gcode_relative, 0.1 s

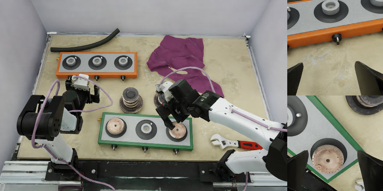R 203 -101 115, 34 34 -88, 70 -72 -1, 86. L 369 278 67, 97 -14 -22, -15 -99 -7, 88. Camera -175 32 962, 49 -1 -87, 1 -100 1

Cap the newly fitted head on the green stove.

T1 G91 G1 X11.6 Y4.3 Z0.6 A0.5 B-0.6 C-0.8 S87.8
